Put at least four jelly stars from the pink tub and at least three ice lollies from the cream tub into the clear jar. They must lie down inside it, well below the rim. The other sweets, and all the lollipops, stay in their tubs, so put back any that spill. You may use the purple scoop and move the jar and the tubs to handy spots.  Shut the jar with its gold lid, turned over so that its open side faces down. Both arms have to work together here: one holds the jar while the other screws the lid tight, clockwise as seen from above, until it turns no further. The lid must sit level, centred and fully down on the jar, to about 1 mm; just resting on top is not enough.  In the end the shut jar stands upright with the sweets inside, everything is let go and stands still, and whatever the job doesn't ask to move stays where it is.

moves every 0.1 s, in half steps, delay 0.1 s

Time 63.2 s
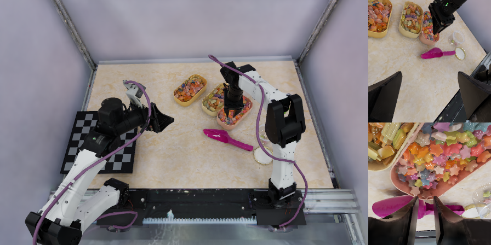C560 R545720386502600509600499491023 L477669359573529562567453443086

hold
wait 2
R498518499
R497538497
R494548498
R493548502
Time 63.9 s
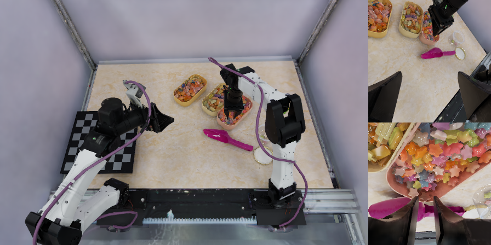C560 R545723385502600508600498491023 L477669359573529562567453443086

R492528509
R493512512
R496500512
R497498507
R499498504
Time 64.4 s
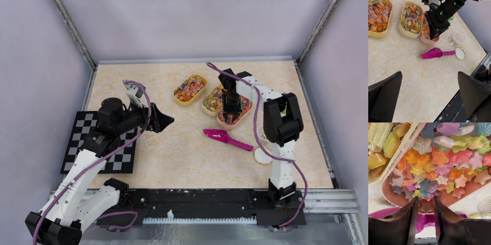C560 R545728385502600508600498491023 L477669359573529562567453443086

R497496503
R499496502
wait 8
R499506502
R499514502
R500522500
R500526500
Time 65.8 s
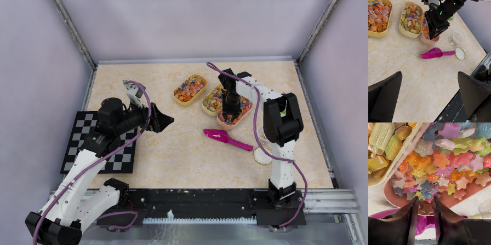C560 R544729386502600509600499491023 L477669359573529562567453443086

R500522500
R500514503
R500512500
R501512498
R503512497
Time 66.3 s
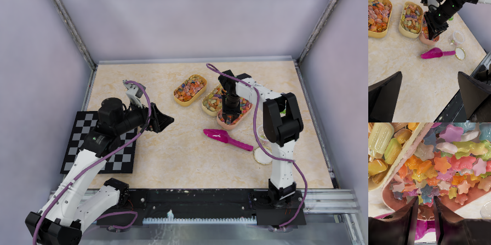C560 R544730386502599510600499491023 L477669359573529562567453443086

R503512497
R503510497
R501508498
R501506498
R501504498
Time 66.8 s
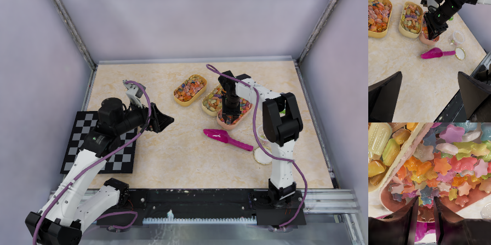C560 R544731386502600509600499491023 L477669359573529562567453443086

hold
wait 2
R500500500500500500494
R500500500500500500494
R500500500500500500489
R500500500500500500492
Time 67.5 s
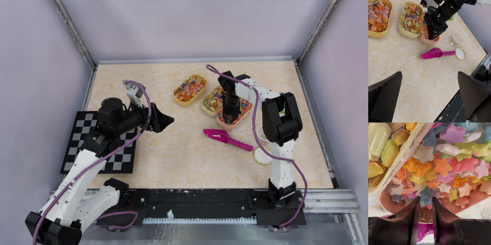C560 R544732386502600509600499491018 L477669359573529562567453443086

R500500500500500500493
R500500500500500500494
R500500500500500500494
R500500500500500500504
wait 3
R500486503503500503500
R499474507506500502500
R497462510509500505500
R497450513513500506500
R496440517517500508500
R494428521519500508500
R495414522522500510500
R495406522525500510500
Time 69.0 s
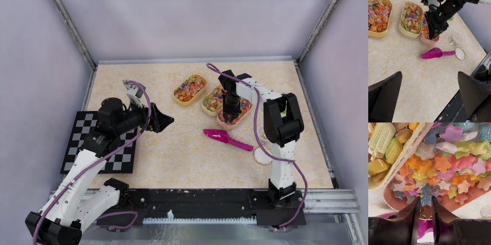C560 R544729386501599512600500491017 L477669359573529562567453443086

R498384519533500514500
R502364517539500516500
R542376490531494509500
R580404464520490504500
R621446436505484494500
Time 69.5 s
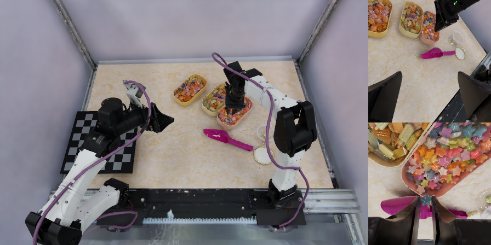C560 R545713387495596527599507492017 L477669359573529562567453443086

R645472422496482489500
R641488418493478487500
R628492418493474489500
R604500432498476493500
R586512444501480498500
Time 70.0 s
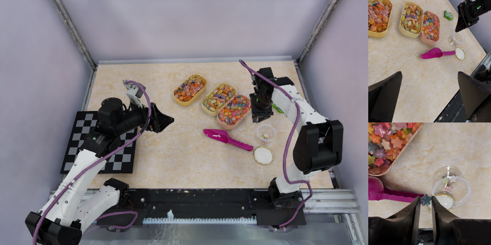C560 R572711373502597523600499496017 L477669359573529562567453443086

R559512462503484503500
R538508482508486506500
R515496504512488507500
R503488513513490506500
R496482515513492506500
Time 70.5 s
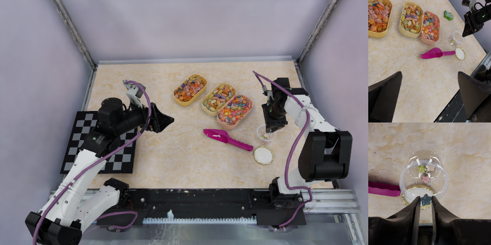C560 R583716365503598519600497501017 L477669359573529562567453443086

R494482513511494506500
R494482511511496506500
R495482509511496506500
R495482509509496505500
R498488506507498503500
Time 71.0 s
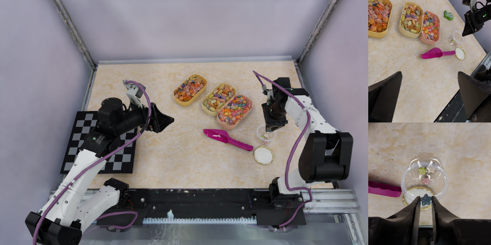C560 R583715366501597522600498503017 L477669359573529562567453443086

R499496504
hold
hold
hold
hold
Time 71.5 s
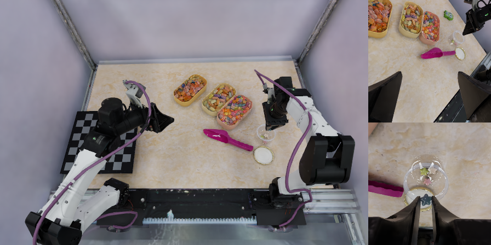C560 R582713367499597525600499504017 L477669359573529562567453443086

R500516500
R499532502
R499550502
R498560499
R500564503
R499568504
R499558507
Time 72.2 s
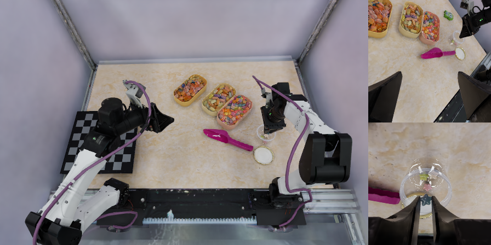C560 R582721366500597525600499504017 L477669359573529562567453443086

R499550507
R500532510
R499520507
R500514503497500500514
R500514497497500500506
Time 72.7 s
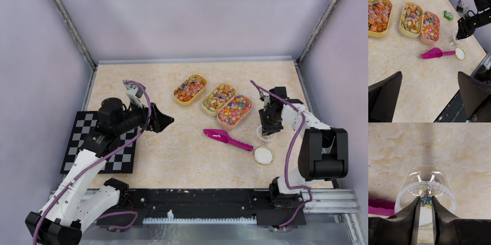C560 R582727367500596526600499504018 L477669359573529562567453443086

R499514494
R499514494
R499512494
R499508494
R500504497
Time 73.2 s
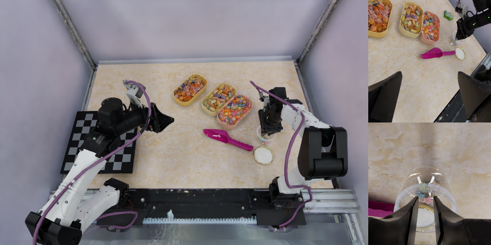C560 R582728367500597526600499504023 L477669359573529562567453443086

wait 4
R500472500
R500446500
R499398502
R498352506
R467364540506478502500
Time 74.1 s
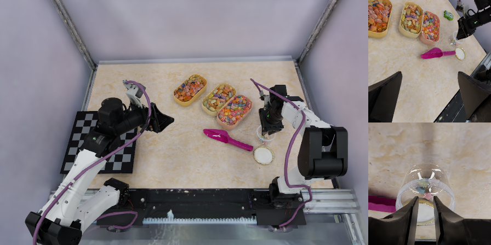C560 R582723367499597524600500504023 L477669359573529562567453443086

R436396567507458503500
R406450588505436504500
R386490603499424504500
R386500613503420505500
R389492621508418506500
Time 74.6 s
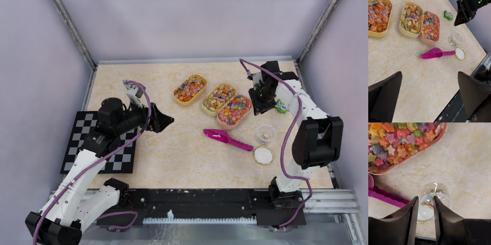C560 R570709385490595528595501531023 L477669359573529562567453443086

R390484624514418508500
R387482624515416507500
R397502602511428506500
R408520582506440505500
R427540552500460503500
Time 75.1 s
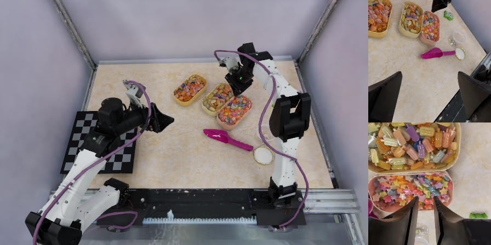C560 R551711412474592528572499569023 L477669359573529562567453443086

R441550538497476503500
R457540522499486502500
R463526517500492503500
R472502513505494504500
R475484516506494505500
